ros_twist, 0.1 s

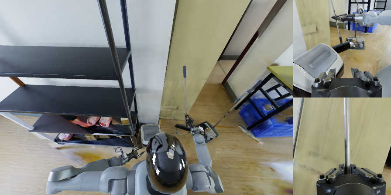R 616 -398 401, 99 17 -2, 17 -95 25, 12. L 261 88 364, 46 -79 -41, -86 -50 0, 38. Camera -49 64 1491, 65 -2 -76, -3 -100 -1

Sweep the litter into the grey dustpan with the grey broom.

right_twist: {linear: {x: 0.011, y: 0.027, z: 0.000}, angular: {x: -0.03, y: 0.03, z: 0.13}}
right_gripper: {position: 0.000}
left_twist: {linear: {x: 0.000, y: 0.000, z: 0.000}, angular: {x: 0.00, y: 0.00, z: 0.00}}
left_gripper: {position: 0.039}
